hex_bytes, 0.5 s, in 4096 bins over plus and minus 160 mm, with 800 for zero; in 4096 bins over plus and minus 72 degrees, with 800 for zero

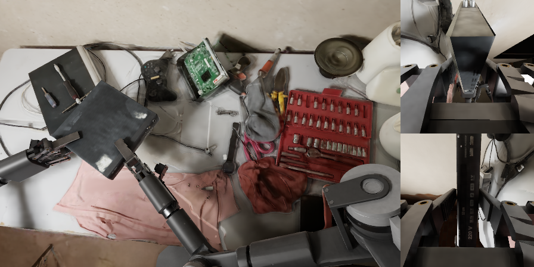R -247 604 192, -64 0 77, 0 100 0, 41. L -372 608 217, 90 0 43, -1 -100 1, 34. Camera 734, -8 93 35, 100 9 0

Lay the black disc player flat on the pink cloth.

7E77C07A580C8078041167F97F07FD800800800BCA
